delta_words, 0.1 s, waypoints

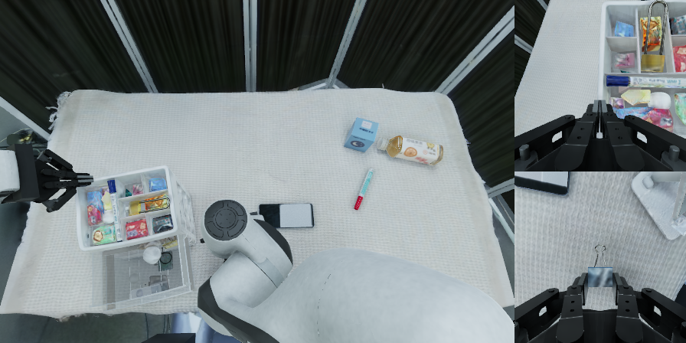R -76 772 83, -9 100 -3, 19 -1 -98, 28. L -379 588 207, 42 85 33, 23 25 -94, 1. Camera 851, 1 93 36, 100 -1 0

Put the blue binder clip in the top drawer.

R right 2 up 32 away 2 tipaway 1 ccw 4 close 28 L right 1 down 4 near 4 tipnear 1 close 1
